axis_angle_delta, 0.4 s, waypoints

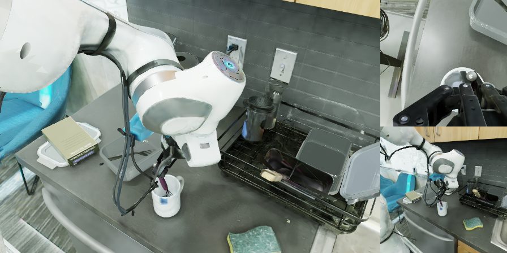R 378 -35 143, -8 43 -90, 99 17 -1, 10. Camera 14 -340 695, 64 38 -66, 51 -86 0

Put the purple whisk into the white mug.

position: 0.0 0.5 0.0; rotation: 0.67 -0.66 0.33 1.0; gripper: 0.0
